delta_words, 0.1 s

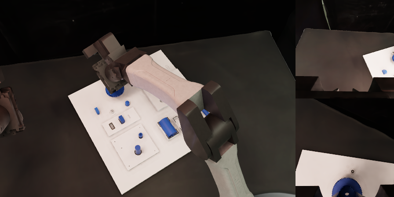R -111 746 460, -38 82 42, 75 0 66, 30. L -326 589 271, -19 66 73, 97 1 24, 27. Camera 809, 0 87 49, 100 0 0

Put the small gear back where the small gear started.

R right 34 up 54 away 48 tipaway 4 cw 5 tipleft 3 close 30 L right 0 close 1
